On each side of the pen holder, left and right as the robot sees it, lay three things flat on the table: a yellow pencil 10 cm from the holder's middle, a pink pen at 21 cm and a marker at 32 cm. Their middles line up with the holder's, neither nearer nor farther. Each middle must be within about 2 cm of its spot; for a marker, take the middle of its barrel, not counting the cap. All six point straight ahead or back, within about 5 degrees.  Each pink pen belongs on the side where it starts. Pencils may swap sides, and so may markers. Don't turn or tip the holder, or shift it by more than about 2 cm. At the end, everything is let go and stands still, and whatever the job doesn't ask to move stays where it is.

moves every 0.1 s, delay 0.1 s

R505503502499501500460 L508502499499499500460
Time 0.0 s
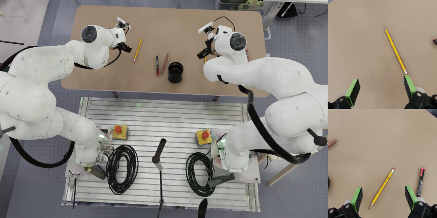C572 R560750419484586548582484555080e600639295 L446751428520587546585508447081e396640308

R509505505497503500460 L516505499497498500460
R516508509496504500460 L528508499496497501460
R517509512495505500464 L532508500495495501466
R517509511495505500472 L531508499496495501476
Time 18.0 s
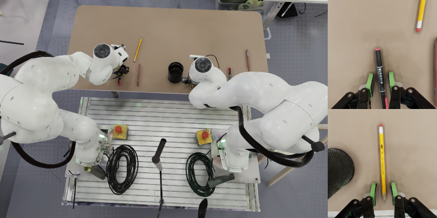C572 R543777379501598521600500495027e591640292 L439777397501598521600500495027e398641303

hold
hold
hold
R500493500 L500494499
R500485500 L500487499
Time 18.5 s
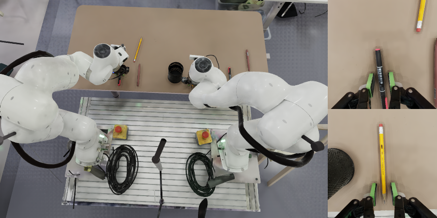C572 R543776379501598521600500495027e592640290 L439777396501598520600500495027e397641302

R507479503 L502480502
R514478505 L503478505500501499500
R524484510499500500507 L506484509500502499507
R529488512499500500507 L507488511500502500507
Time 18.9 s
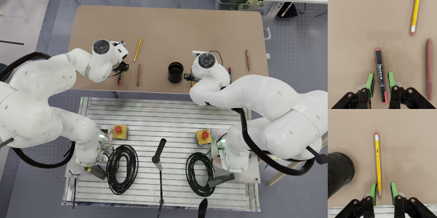C572 R548768382501598521600500494028e595640285 L440769398501598521600500494029e396641298

R525492511500499500505 L507492509500502500505
R525493512 L507493511
R528494512 L507494512500502500500
R529494512 L507495511
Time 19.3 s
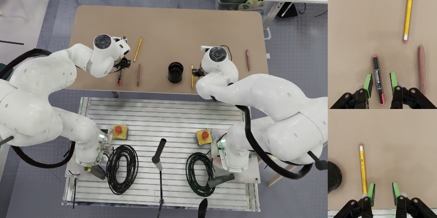C572 R559766387501598521600500495034e597640282 L443766403502598521600500491034e396641301

R528495512 L507496511500502500500
R528495513 L508495512
R529495513 L508495512500502500500
R528496513 L508496512
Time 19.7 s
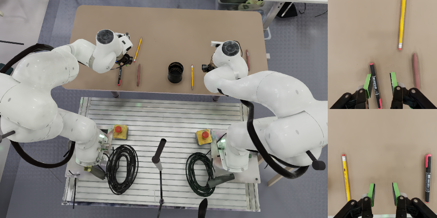C572 R572764393501598521600500495034e598640283 L446765407502598521599500489034e398640305

R527497513 L508497511500502500500
R527497514 L507497511
R527498515 L507498511500502500500
R528500515 L507498512
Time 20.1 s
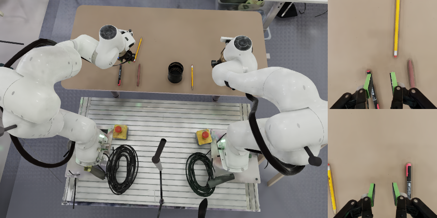C572 R583763398501598521600500495034e599640285 L449764411503598521599500487034e399640310

R527500513 L507499511500502500500
R527501514 L507499512
R527501515 L508499512500502500500
R528501515 L507499512
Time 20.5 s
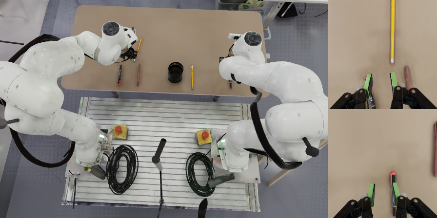C572 R597764404501598521600500495034e601639290 L453765416503598520599500484034e401641315

R527502515 L507501511500502500500
R526503515 L507501512
R527504514 L507501512500502500500
R527504514499499500500 L508502512501502500500
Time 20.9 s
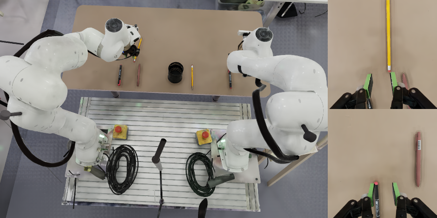C572 R609765409502598521600499495034e602639297 L455766421503598520598500482034e403642320

R527503515 L508503512501502500500
R527503514 L507502512501502500500
R523505512 L506502511
R516503510 L505501509500501499500
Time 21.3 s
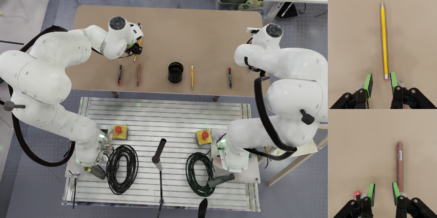C572 R618767413502598520600499495034e603639303 L458767424504598520598500480034e405643324

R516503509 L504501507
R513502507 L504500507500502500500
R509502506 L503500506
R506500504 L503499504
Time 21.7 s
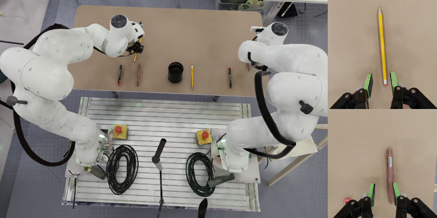C572 R624768416501598520600499495034e604640308 L460768426504598520598500478034e406643327

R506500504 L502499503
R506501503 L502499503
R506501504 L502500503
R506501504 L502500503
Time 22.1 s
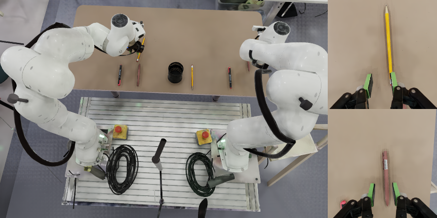C572 R627769417501598520600499495034e605640309 L460769427504598520598500478034e406644329

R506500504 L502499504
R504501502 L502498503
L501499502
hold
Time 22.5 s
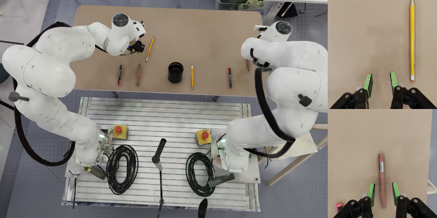C572 R629769418501598520600500495034e605640311 L461769428504598520598500478034e406644329

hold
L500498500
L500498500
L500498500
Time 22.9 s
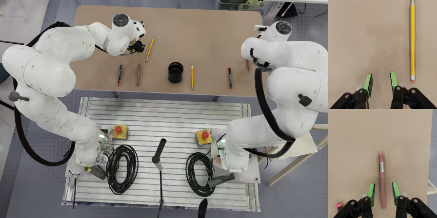C572 R628769418501598520600500496034e605640311 L461769428504598520598500478034e406644329

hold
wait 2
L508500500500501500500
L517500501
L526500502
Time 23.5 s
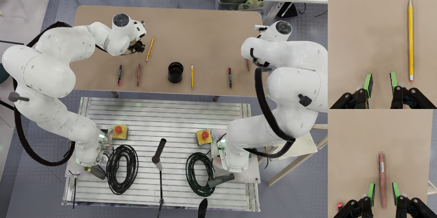C572 R628769418501598520600500496034e605640311 L464768428505598520597500477034e407644330

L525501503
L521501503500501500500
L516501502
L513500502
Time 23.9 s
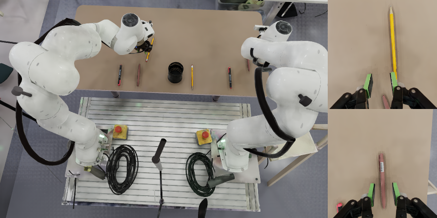C572 R628769418501598520600500496034e605640311 L473768428505598520597500476034e410646333

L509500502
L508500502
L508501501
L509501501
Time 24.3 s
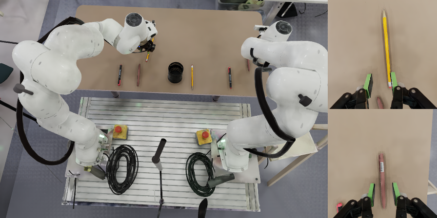C572 R628769418501598520600500496034e605640311 L476768428505598520597500476034e411646334

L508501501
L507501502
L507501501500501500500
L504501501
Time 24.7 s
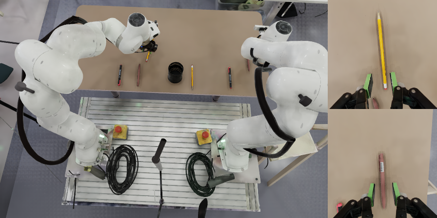C572 R628769418501598520600500496034e605640311 L479768428505598520597500475034e412647335

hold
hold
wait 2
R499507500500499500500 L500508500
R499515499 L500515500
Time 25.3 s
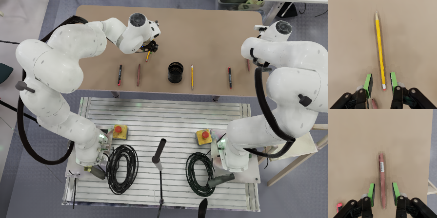C572 R628769418501598520600500496034e605641312 L479769428505598520597500475034e412647336

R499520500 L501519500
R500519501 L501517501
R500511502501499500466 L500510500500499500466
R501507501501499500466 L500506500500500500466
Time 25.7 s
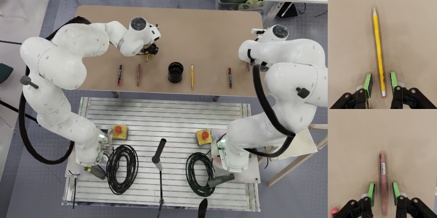C572 R628776418501598520600500497031e605641316 L479776428505598519597500476031e413649339

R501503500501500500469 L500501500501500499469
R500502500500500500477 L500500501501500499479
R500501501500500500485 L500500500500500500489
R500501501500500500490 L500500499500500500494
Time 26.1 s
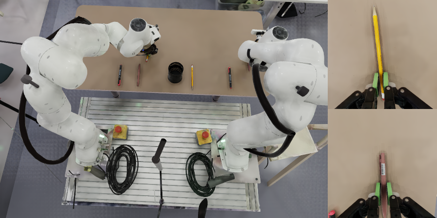C572 R628777417500598521600500497010e605641316 L479776428505598520597500475006e414649339

R500495501500500500490 L500495499500500500494
R500490500500500500490 L500489499500500500494
R500481500 L500480499
R501476499 L500475498
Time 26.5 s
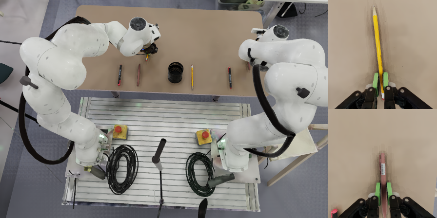C572 R628773418500598521600501498010e605641314 L479772429505598520597500475006e413648338

R501484499 L500484499
R501496499 L500496499
R501503499 L500504500
R501502500 L501501500
